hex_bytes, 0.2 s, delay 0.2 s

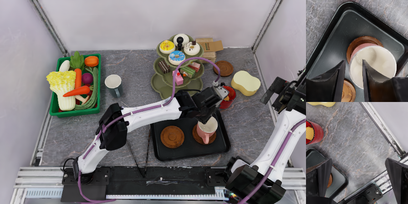R 435 687 367, 39 75 53, 80 1 -60, 92. L 185 811 400, 49 78 39, 64 -2 -76, 27. Camera 940, -4 86 50, 100 5 0

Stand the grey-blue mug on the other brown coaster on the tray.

8008008008008008000048068087F27F58007FEB1C
